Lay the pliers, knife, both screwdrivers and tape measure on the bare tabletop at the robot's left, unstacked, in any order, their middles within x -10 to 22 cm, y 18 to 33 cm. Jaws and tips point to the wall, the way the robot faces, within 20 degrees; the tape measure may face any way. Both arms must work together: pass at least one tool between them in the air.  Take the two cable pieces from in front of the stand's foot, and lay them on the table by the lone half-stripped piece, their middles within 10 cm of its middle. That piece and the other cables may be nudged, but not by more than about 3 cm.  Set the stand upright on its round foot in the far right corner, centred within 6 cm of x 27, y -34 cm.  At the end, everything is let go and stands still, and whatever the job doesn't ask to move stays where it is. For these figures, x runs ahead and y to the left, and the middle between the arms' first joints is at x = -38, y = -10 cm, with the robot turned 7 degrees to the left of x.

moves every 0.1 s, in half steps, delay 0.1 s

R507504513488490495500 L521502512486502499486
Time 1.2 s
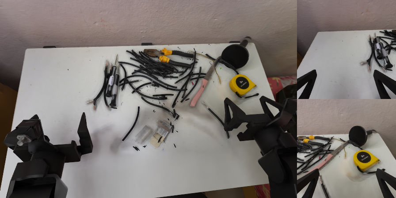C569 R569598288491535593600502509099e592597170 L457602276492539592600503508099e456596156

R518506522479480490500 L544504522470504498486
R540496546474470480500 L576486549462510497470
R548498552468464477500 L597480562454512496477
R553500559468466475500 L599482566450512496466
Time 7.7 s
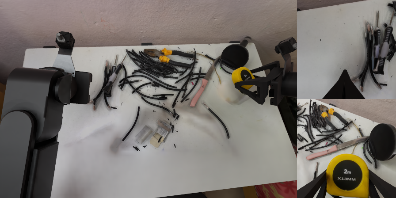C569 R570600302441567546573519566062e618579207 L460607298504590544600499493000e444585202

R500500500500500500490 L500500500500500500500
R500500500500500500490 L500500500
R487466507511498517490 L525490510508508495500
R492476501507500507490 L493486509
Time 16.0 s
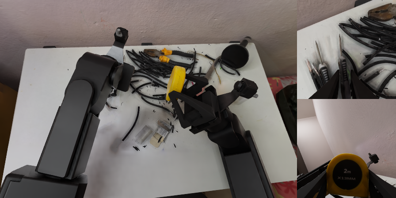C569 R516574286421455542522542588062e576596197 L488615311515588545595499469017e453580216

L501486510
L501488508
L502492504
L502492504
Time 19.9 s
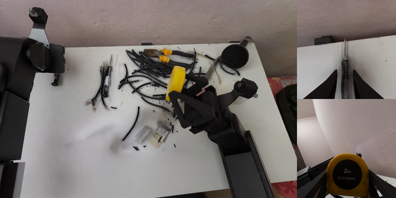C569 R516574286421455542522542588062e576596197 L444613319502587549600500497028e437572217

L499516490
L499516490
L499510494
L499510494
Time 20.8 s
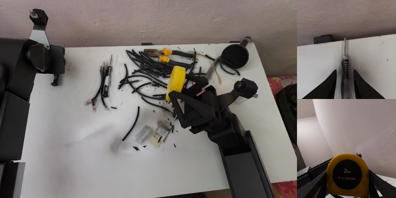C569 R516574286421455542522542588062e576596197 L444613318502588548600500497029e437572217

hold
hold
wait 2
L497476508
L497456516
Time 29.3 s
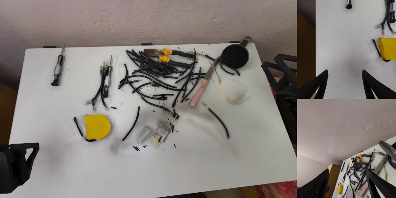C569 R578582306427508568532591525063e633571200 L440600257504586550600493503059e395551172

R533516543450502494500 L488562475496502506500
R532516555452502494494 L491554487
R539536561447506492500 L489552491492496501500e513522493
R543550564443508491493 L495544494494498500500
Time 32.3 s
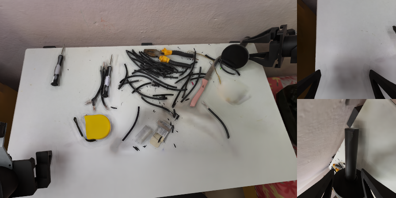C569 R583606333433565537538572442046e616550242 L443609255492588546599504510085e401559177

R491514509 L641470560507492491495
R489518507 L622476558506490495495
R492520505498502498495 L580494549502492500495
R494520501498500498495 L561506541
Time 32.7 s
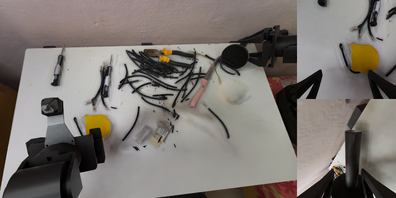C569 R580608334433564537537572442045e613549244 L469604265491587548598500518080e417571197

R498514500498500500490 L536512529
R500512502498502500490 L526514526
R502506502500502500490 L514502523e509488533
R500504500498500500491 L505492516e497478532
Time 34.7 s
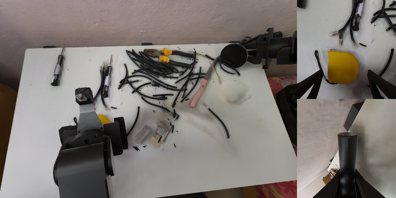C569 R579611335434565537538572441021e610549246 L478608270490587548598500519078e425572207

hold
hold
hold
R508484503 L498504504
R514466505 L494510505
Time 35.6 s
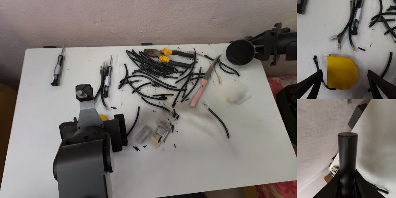C569 R582605335435566538539571441021e614549244 L477608273491586551598500518078e425572207

R506482495537492469500 L497538488494498500500e501508490
R503492490537492465500 L495536490
R504486494539494465500 L495538488
R502478496541494465500 L497542484492498499500
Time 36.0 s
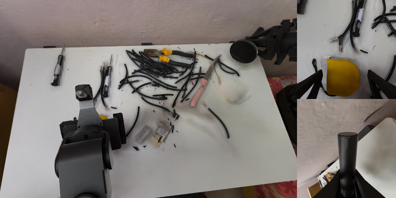C569 R584602336450568554556573461021e621554236 L476611274491585552598500518078e425572206

R503486492539494465500 L499534486494498498500
R503492488539492465500e517526463 L499522490494496498500
R505494490539494463500e515524465 L499518490494498500495
R503492490537496467500 L499518492496498500495
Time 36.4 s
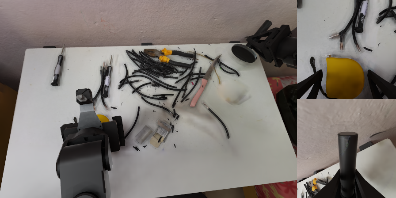C569 R585600336466560572576563484021e625558229 L476613273491586551598500518077e425573204

R511486493537496465500 L499516492496498500490
R511488493539496465500 L501518492496498500490
R509500491537496463500 L503514492496498500490
R505506488533496465500 L504510494498500498490
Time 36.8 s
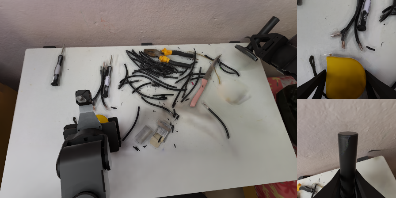C569 R587597336478542588590544501021e627561224 L475615272490586549598501519063e425573204

R507502493535496465500 L504502498500500498490
R510500495537496463500 L500502496498500500490
R512506495533498465500 L502502498498500500495
R518516496531500464500 L502502498500500500495
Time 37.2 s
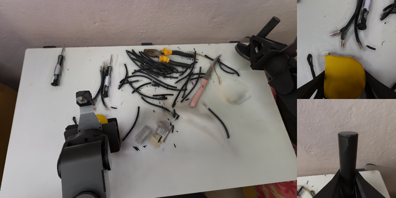C569 R586594335483519597598517514021e627562223 L475615272490586549598500519060e425574204

R518532500518502475500 L502500500500500500495
R516544503505502488500e482516502 L502502498500500500505
R507546509
R497548512
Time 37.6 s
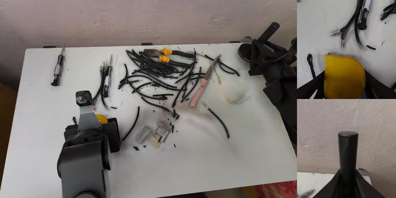C569 R589598335484508598599499516021e626563223 L475615272490587549598500520060e425574204

R499536508
R506524502
R504518498
R504522498
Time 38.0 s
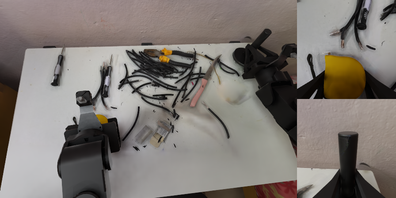C569 R589603335485508599599500515021e623565224 L476615272490587549598500520060e425574204

R502520498
R500520498
R498518498496502500534
R498518498496502500534
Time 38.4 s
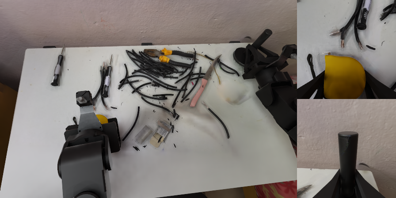C569 R589603335485507599599500515027e623565224 L476615272490586549598500520060e425574204

R498516498496502500522
R498512500
R498504500
hold
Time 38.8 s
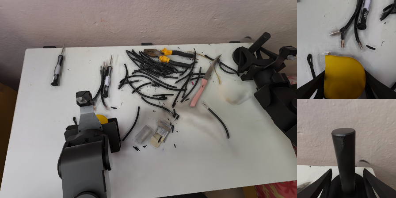C569 R589605335486509599599500514053e622566223 L476615272490586549598500520060e425574204

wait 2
R501494482 L500482506500500500490
R503490462 L501462512
R501480446 L485440511500504500490
R515468443 L465420509506506500490
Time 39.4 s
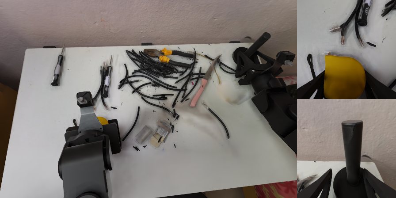C569 R587607330486511598599501514053e624567220 L476615270491589545598501520060e424573204

R507464460489486489495 L420428493512508499490
R488470475473470482495 L390450477512512499490
R477462490468462475490 L371470455508510501490
R470456503464460473493 L376482445506510500490
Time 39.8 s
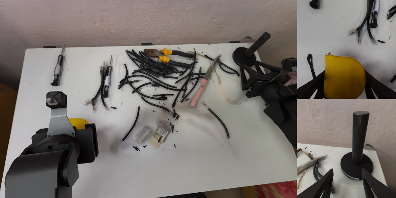C569 R586608321475530592596497527047e632563216 L463608265495588547599499511060e411565196

R465450509466458473490 L389472457508510501490
R467458505464460473493 L393468463508510501490
R476468502462462471489e498442552 L420482477508506501490
R481472506460464471493e483446559 L439498487508502505490
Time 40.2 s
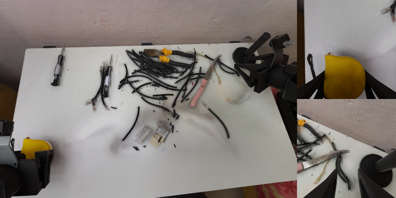C569 R575604318458562566581493559033e635550225 L442610254500588548600498502060e396553176

R489482513462470473490 L478508502
R475486514464466475494 L481512506
R477508512475478484500 L487508515
R490526519491496491500 L493508513
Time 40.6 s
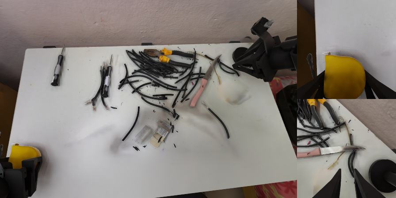C569 R570602317458584534562499579022e630542236 L437613252500587549600500501060e394550171

R508542505494500496500 L497510512
R510542503 L495508512
R510526501 L493502509502498500521
R506516497 L493502507500498500520
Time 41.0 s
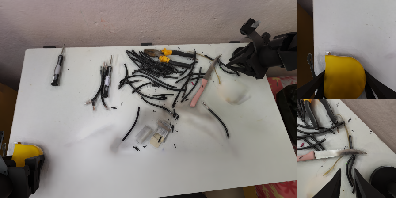C569 R570607319459586531561500579022e625541241 L438615253500586550600499501063e395551171

R502508496 L492500505500498502514
R502506496 L483500507
R502506496 L483500507
R502506496 L483500507
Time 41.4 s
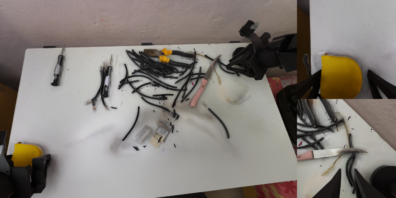C569 R570608319460586531561500579022e624542241 L439615253501586551600498500078e395552171

R502504498 L483498507
L483500507
L483500507
L483500507
L483500507
L483500507
L483500507
L484500505
L483500507
L483498507
L483500507
R504500498500494500500 L481480512
R508498497500488500500 L478462518
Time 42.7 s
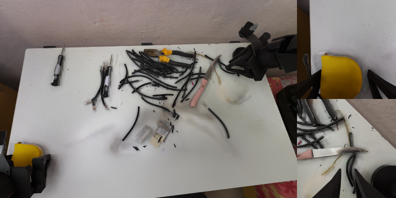C569 R570609318459586530560501580022e624542241 L439615253501587550600498500078e395551171

R516496503500486498500 L486428525
R517490509502486498500 L498398530506498500500
R519488514504490496500 L550404548514502499500
R513488511502488498500 L593430560516504499500
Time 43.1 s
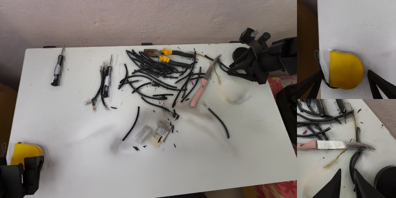C569 R572611316456587524550502586022e624540242 L437609253497589545600501504079e395551175

R509484509502486500500 L638462558509508493500
R511482517504488498500 L648472555507508493500
R509484513504486498506 L629468561510510495500e575556593
R507484513504486500506 L619472562510516497500e573542584
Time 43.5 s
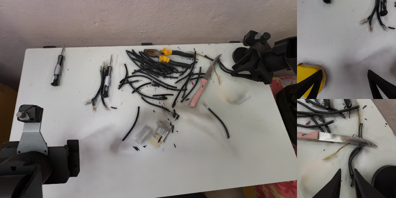C569 R574611315454587519540501592023e623538244 L460604261499588548600500502079e406561190

R503484514502494500500 L609484561506516499490
R503484516 L605482565506520500490
R497484514 L604478571510520501487
R493484511 L605480569510520501493
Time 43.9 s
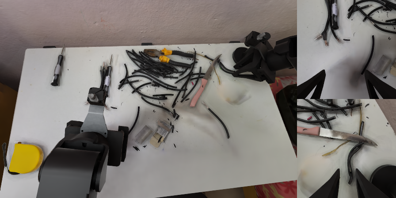C569 R576611315454587517536502593027e621536245 L485604270508587548599498488067e421569205

R495484512 L605484567506520500490
R493482511 L603482569506518500493
R493486509 L602482571508518499490
R494492505 L605482569508520499493
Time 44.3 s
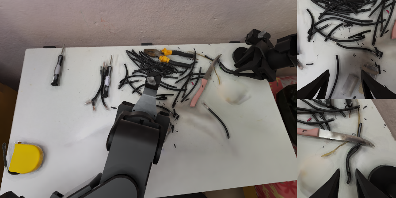C569 R575610316453587517536501593027e621536245 L509604279516586548596498472053e437571218

R496498502 L603486567506518500490
R498498500 L600484571506516502493
L600482571506518500490
L599482568506518500493
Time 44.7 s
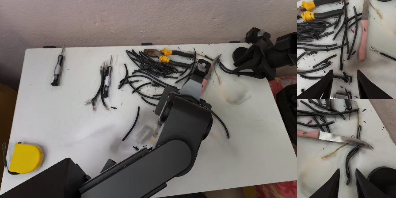C569 R575609317453587517536501593027e621536246 L532605288525585546590497456039e454569228

L571492562506512502493
L552500554506508502500
L517512538
L494518530
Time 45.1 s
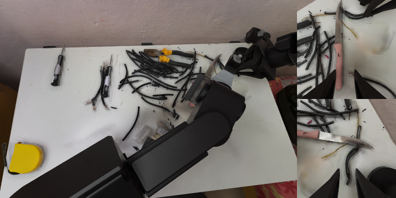C569 R575609317453587518536501593027e621536246 L549607295530584545585498447031e468566234

L488504521
L489494517
L495484514
L495486514
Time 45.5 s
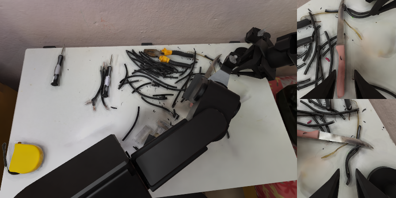C569 R575609317453587518536501593027e621536246 L549610297529584546585499448031e469565235

L495484514
L495484514
L495488512
L495488512
L497488512
L497490508
L500494504
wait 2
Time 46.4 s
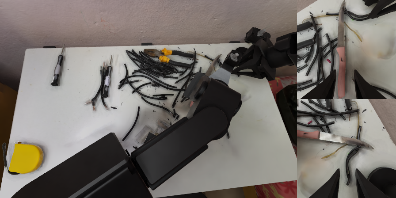C569 R575609317453587517536501593027e621536246 L549609297529584546585500447031e469565235

hold
R500506500500496500500 L498506502
R500514500500490500500 L494512501
R506522504500494496500 L492520501
R502524504 L490528501
R500526500 L488534497
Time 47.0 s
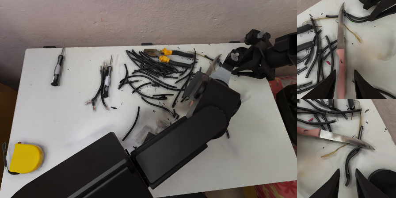C569 R575610317452586516532500595027e619535247 L549609298530583547585500447031e469565235

R502528498 L490534495
R502530496 L495536494
R500530496 L495540490
R500526494496498498491 L495536486494500501500
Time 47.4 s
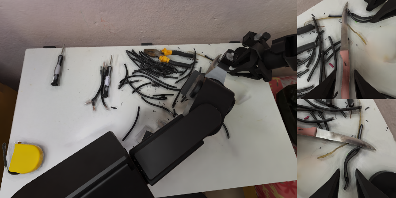C569 R575613317452586517532499595027e617536248 L548611300530582549585501447031e469565235

R500522494496498498491 L497530484494500501500
R502514496498500498486 L499524486496500502469
R502510498498502498491 L497524486496500502469
R500510498498500498494 L497522486496498502484
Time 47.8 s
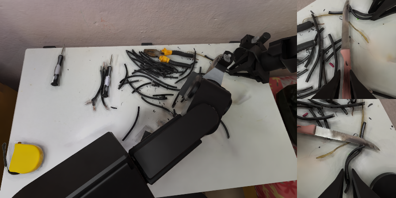C569 R575615317452586516531500595010e616536249 L547613300529583548585500447008e469565235

R500510496 L499522486e498500500
R500510496 L499520488e498498502
R498510496 L499518488498504504500
R498508496498500498494 L499516488
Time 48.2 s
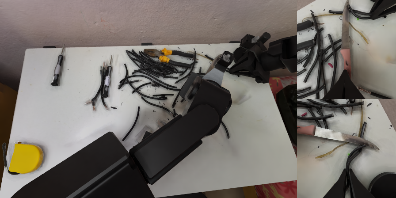C569 R575615317452586516531499595005e616536249 L548613300530582548586499448000e469565235

R498506498498500500494 L497516488
R498506498 L497516490
R500506498 L497516490
R498506496 L497516490
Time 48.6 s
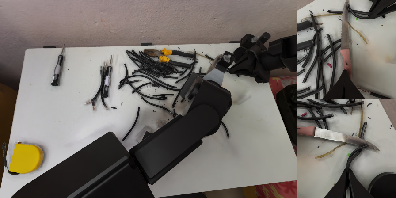C569 R575615317452586516531500595004e615536249 L548613300531582548585499448000e469565235

R498506498 L497516490
R498506498 L497516490
R498506496 L497516490
R498506496 L497516490
R498506496 L497516490
R498506496 L497516490
R498506498 L497516490
R498506496 L497516490
R498506496 L497516490
R498506496 L497516490
R498506496 L499506490
R498506496 L499498492
R498506498 L501492492
R498506498 L502486496
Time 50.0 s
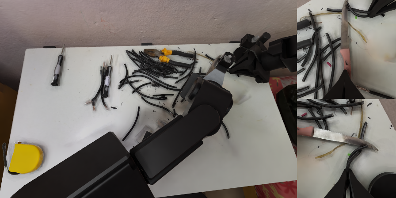C569 R575615317452586516531500595004e615536249 L548613299530583547585499448000e469565235

R498506498 L502486500
R498506496 L502490502
R498506496 L502490500502502500525
R498506496 L502490500502500500525
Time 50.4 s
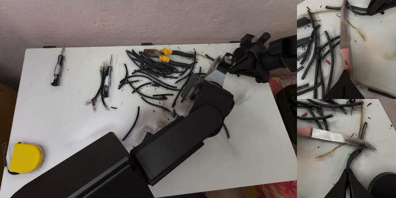C569 R575615317452586516531500595004e615536249 L548613298530584546585499448003e469565235

R498506496 L502496502502502500518
R498506496 L504502502
R498506496 L502506502
R498506496 L498510504
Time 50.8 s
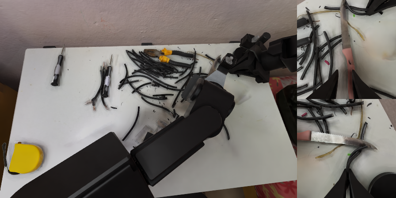C569 R575615317452586516531500595004e615536249 L549613298530583546585499447023e469565235

R498506496 L496514504
R498506496 L494518501
R498506496 L494518501
R498506496 L492518499
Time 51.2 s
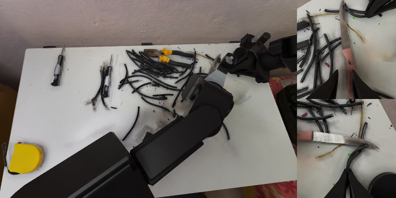C569 R575615317452586516531500595003e615536249 L549613299531582548584499446024e469565235

R498506496 L490520499
R498506496 L490520499e500492506
R498506496 L490520499e500492506
R498506496 L490518499498500506500
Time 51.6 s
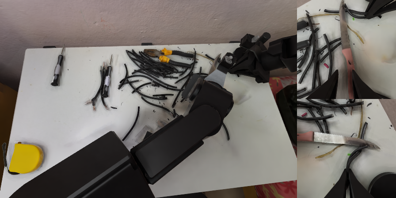C569 R575615317452586516531500595003e615536249 L550613299532582547585498447024e470564236

R498506496 L490518497498498504492
R498506496 L490518497498498504492
R498506496 L488518499498498506479
R498506496 L486518501498498504484
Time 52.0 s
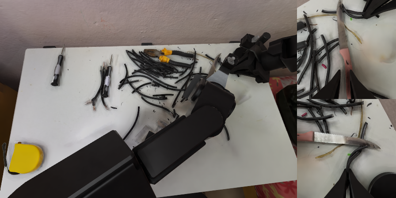C569 R575615317452586516531500595003e615536249 L551613299532582547584498446009e470564236

R498506496 L482518502498496504500
R498506496 L480518502498496506500
R498506496 L482518500498498504500
R498506496 L482518502
R498506496 L482518502498496504500
R498506496 L482518502498496504500
R498506496 L482518500498498504500
R498506496 L482518500498496504500
R498506498 L482518502498496504500
R498506496 L482518500498498504500
R498506496 L482518500498498504500
R498506496 L482518500498496504500
R498506496 L482518502498496504500
R498506496 L484508499498492504500
R498506496 L488498497498486504500
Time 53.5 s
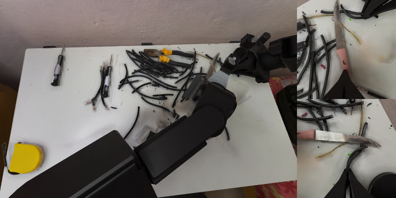C569 R575615317452586516531500595003e615536249 L551613299532582548585498447000e471564236

R498506496 L497488494498486504500
R498506496 L509478491500488500500
R498506496 L519470488500490498500
R498506498 L527464488502492496500
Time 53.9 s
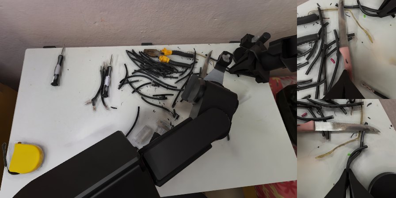C569 R575615317452586516531500595003e615536249 L546613299521585548591501459000e472564236

R498506496 L537462491505500492500
R498506496 L541468489505506490500
R498506496 L529474494505504492533
R498506496 L523476494504504494533
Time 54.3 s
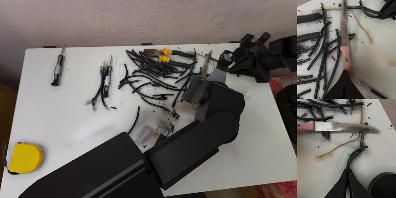C569 R575615317452586516531500595003e615536249 L547611298519585549593501462004e473564236

R498506496 L523476494504504494524
R498506496 L522476496504504494506e501490508
R498506496 L518490496502504496500e503492506
R498506496 L510500501
